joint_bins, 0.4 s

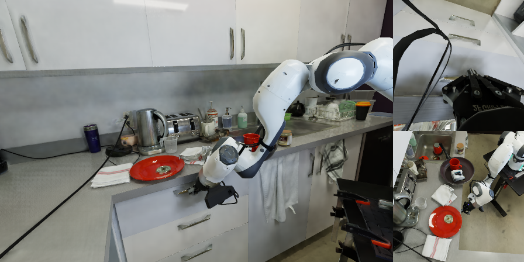R joints 12 51 -2 -92 -87 160 115, 752 123 -96, 60 -25 -76, 39 92 1, 0. Camera 359 699 381, 51 -82 -25, -86 -51 -7

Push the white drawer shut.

137 119 126 112 117 125 147 0
